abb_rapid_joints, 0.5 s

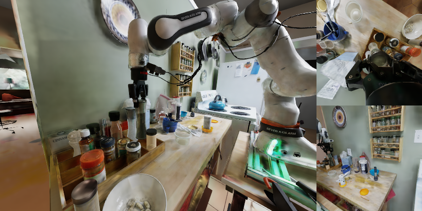R joints 20 26 28 -91 -13 114 25, 494 456 225, -1 0 -100, -41 91 1, 64. Camera 109 742 316, 67 -72 -19, -73 -68 1
MoveAbsJ [19.7,25.6,27.6,-91.1,-12.6,114.1,25.0], vmax, fine, tool0;
g_MoveTo 64.4;

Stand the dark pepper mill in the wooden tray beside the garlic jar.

MoveAbsJ [20.4,27.8,26.8,-91.5,-13.9,117.4,25.6], vmax, fine, tool0;
g_MoveTo 24.2;
